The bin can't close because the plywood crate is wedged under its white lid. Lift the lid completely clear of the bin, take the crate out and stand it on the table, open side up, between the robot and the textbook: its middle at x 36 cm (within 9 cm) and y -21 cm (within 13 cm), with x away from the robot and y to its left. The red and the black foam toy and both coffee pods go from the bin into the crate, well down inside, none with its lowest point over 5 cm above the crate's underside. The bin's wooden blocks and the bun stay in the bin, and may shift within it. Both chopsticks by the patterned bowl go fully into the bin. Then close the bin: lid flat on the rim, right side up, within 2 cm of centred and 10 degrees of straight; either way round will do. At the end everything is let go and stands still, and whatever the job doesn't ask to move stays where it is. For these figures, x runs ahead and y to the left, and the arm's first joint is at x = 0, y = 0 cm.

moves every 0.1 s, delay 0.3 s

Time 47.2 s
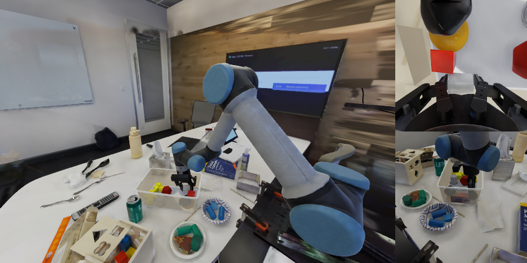C520 R489657425515598508402514517046

R500500500500500500460
hold
hold
hold
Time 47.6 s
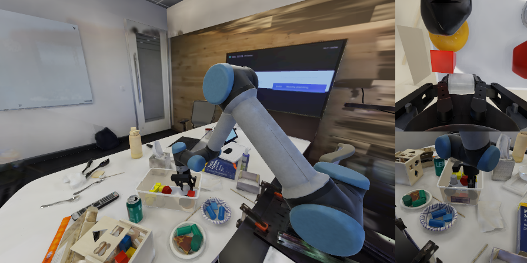C520 R489657425515598508402514517042

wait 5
R499490500499501500490
R498466499499503499490
R496437498498506499490
R497419494499507500490
R499421491499507500490
R501442491499505500490
R500472495
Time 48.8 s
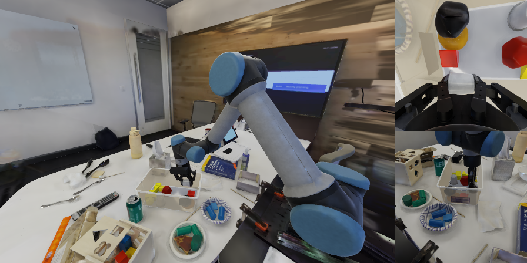C520 R488643424517598505404515521042

R499492498
hold
hold
hold
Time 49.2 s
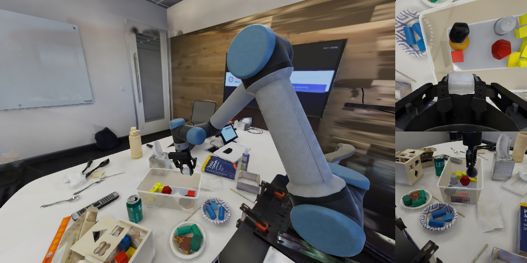C520 R489625422517598503405516527042

R506500504500501500490
R525501516499505499490
R553502532498511498490
R582504543497517497490
R604505545496522497490
R620505539494525497490
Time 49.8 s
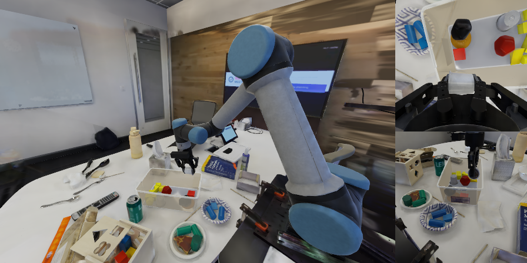C520 R494625425518598502406516530042

R628505529493526497490
R628505515493526498490
R620505501493526499490
R606504490494524500490
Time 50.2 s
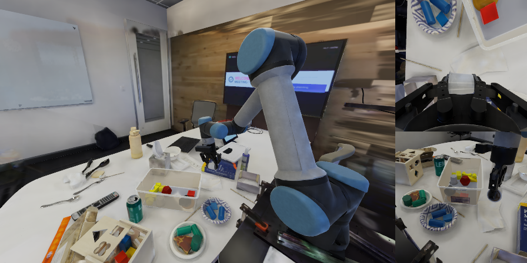C520 R532627440520597490419522554042

R587503483494521500490
R565502482496516500490
R540501487497510500490
R517501493499504500490
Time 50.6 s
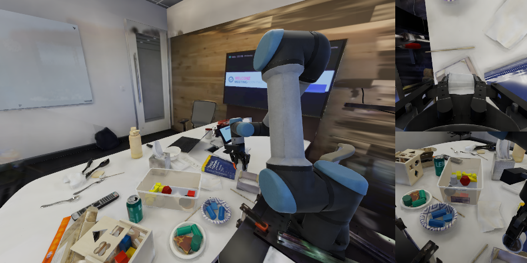C520 R574629440516596476440529574042

R504501497
R501500498
hold
hold
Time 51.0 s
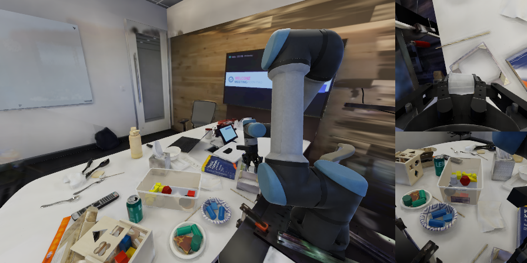C520 R588629436513595472449531580042

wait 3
R500508501
R500528503
R500552503501500499490
R500566501
R499564497501500498490
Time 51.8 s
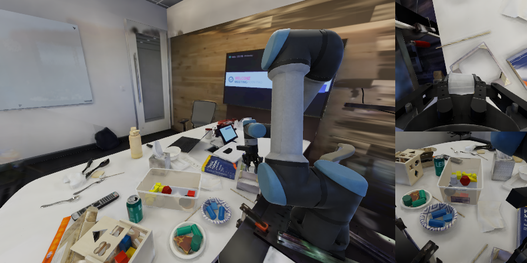C520 R588632436513595472449531580042

R499547495
R499523496
R499507498
R499502498
